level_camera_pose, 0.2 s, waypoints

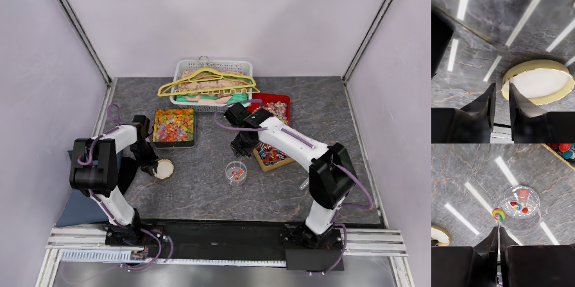R 46 859 454, -4 96 28, 77 21 -60, 1. L -292 970 440, 0 100 0, 91 1 42, 15. Camera 989, -4 87 50, 100 4 0
R511715364496596528577521440001 L427742360500600500591501542015

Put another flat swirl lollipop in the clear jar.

R510717354504595529586512450000
